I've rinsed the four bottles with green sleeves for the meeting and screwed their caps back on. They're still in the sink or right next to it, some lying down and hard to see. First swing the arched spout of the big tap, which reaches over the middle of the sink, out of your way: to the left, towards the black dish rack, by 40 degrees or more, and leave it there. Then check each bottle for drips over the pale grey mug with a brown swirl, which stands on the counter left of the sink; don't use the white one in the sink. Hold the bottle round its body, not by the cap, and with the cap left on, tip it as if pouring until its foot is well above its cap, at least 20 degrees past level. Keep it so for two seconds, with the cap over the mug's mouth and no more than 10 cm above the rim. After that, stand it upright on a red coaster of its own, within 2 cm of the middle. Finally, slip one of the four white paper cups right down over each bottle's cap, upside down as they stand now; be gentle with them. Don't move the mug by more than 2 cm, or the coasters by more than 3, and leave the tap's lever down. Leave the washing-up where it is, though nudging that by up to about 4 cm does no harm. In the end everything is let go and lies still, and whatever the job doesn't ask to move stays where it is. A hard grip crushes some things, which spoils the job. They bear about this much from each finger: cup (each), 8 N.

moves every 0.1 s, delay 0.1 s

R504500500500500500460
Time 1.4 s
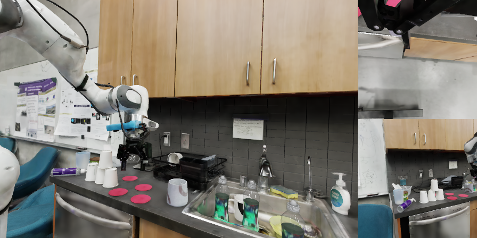C500 R459553414502596472410515542088e388448342

R508500500501501499460
R520499500502502498460
R532499501504502497460
R545498501505503497460
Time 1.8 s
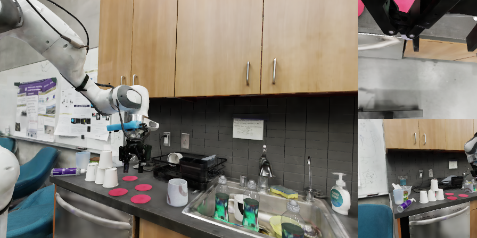C500 R460553414503596473411515543062e389448343

R551498502505503496460
R555498502505503496460
R556499504505502496461
R556499504505502496470
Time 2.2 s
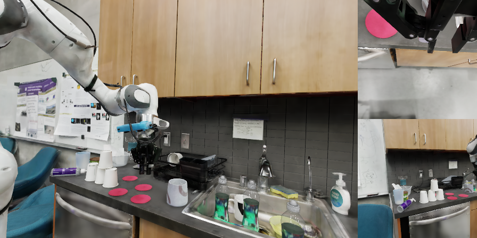C500 R473552413505597478413515548025e392448345

R556499505504502496479
R555499505504502496488
R555498505504502496500
R555498505505502497500
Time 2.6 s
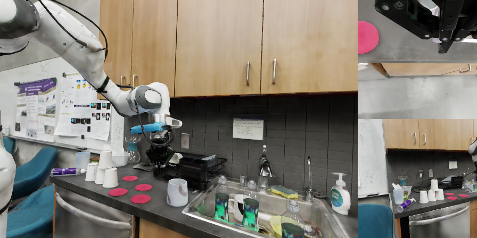C500 R487552413508598482416516551000e396448350

R555498505505502497500
R555498505506502497500
R555498506506502497500
R554498505507502497500
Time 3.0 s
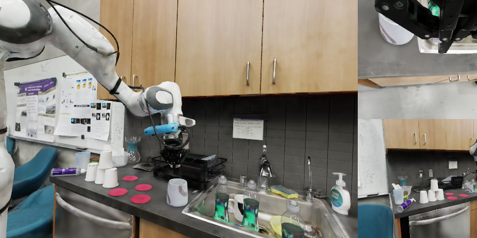C500 R502551413511598487418517555000e402449354

R554498505507502497500
R555497504507502497500
R555496503507502497500
R555496502507502497500
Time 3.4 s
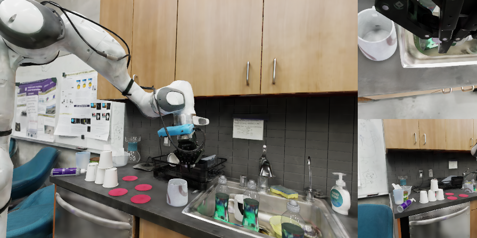C500 R516550413514599492420516558000e408451359

R555496501507502496500
R556495500508502496500
R556495499508503496500
R556494499508503496500
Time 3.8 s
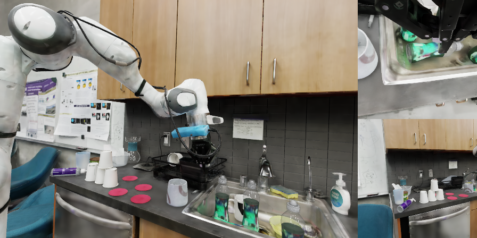C500 R530549412517598499423514562000e414454363

R556494499508502496500
R556495499509502495500
R557495500509502495500
R557495500509502495500
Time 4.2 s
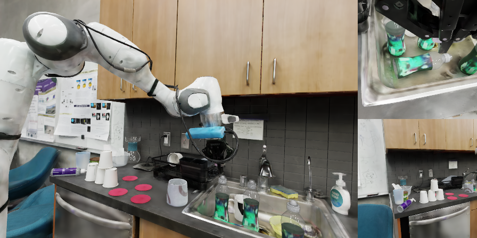C500 R544547411521598507426512566000e421457366

R557495500509501495500
R558496502509501494500
R558497504510501494500
R558499506510501493500
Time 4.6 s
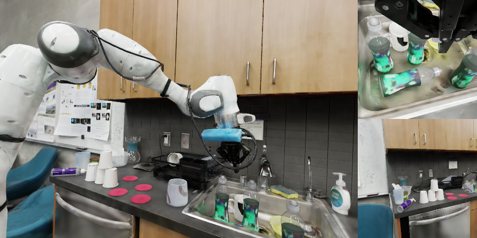C500 R558545409526596514428509569000e428461368

R558500508510501493500
R558501510511500493500
R558502512511500493500
R558503513511500493500
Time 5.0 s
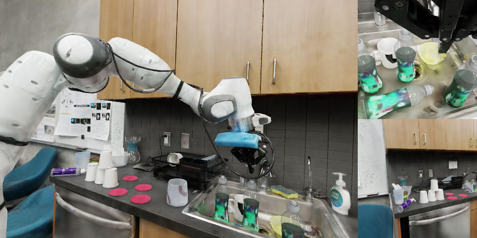C500 R572545410531592523430506572000e437467369

R558504515511500492500
R558505517511499492500
R557506519511499491500
R557507520512499491500
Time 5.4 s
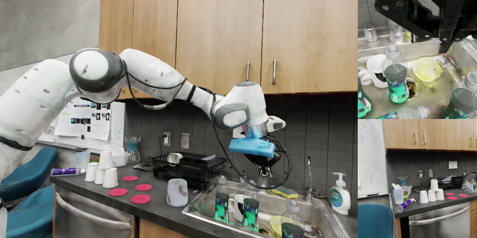C500 R586547414537587532431502573000e446476370

R557508521512499491500
R556508522513499490500
R556509523513499490500
R554510525515498489500
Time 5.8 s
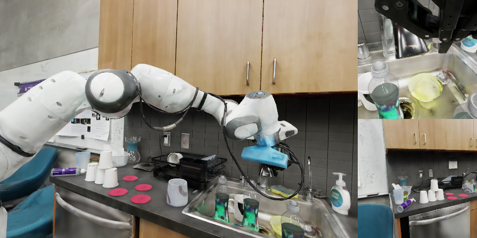C500 R599550419542581541431499573000e455488369

R554510527516498487500
R540510525517499486500
R526510523518499485500
R501506518511501490500
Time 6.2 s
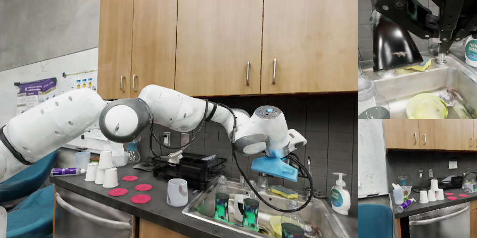C500 R610554426549569553430495571000e463502369

R480500512504502496500
R463495510498503501500
R449494513495502504500
R441495517494502506500
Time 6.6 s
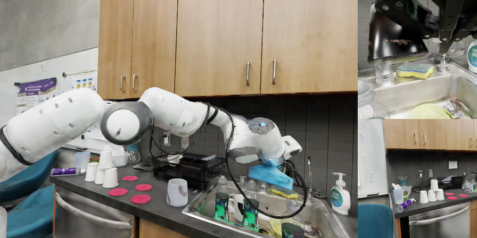C500 R609556430555563555432495573000e462501370

R437499518493503507500
R437503518493504508500
R439505517492505508500
R441506519492505509500
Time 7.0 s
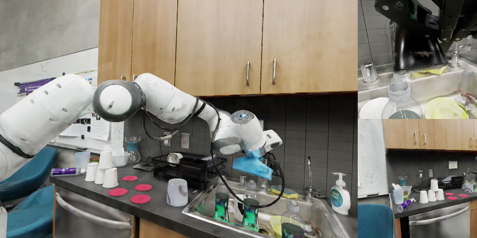C500 R596553437553568551433495574000e454488373

R444505520492505508500
R448504521492505508500
R451504522493505507500
R454503524493505507500
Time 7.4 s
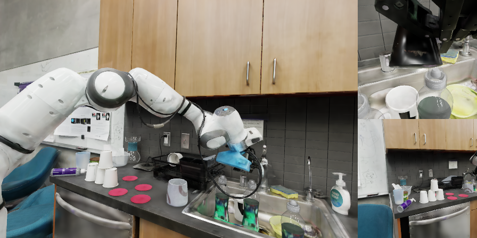C500 R583554446550574545436496577000e446481379

R457502526493505508500
R467501517495504506500
R471501517496503507500
R474501515496503507500
